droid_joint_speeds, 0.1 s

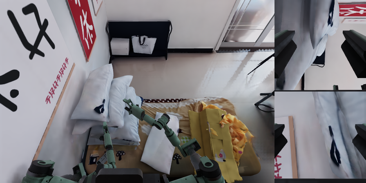R joints 138 -84 -107 -101 33 56 98, 570 34 677, 67 72 -17, -16 -8 -98, 74. L joints 62 108 135 118 67 -100 48, 417 174 604, 95 28 -17, 16 4 99, 54. Camera -109 -61 1609, 65 0 -76, 0 -100 0

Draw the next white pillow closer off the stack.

[0.00, 0.00, 0.00, 0.00, 0.00, 0.00, 0.00, 0.00, -0.05, -0.07, -0.07, -0.03, -0.10, 0.02, -0.04, 0.28]
